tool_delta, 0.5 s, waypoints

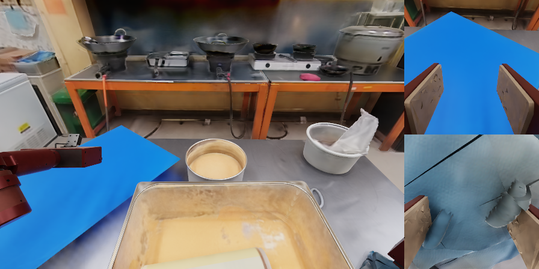R 512 584 174, 6 100 4, 50 0 -86, 51. L -333 365 434, 0 58 82, 100 0 1, 40. Base. Camera 615, 0 57 82, 100 1 0

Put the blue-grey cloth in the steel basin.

R501495474501500493457 L500500500500500500501 B500500500
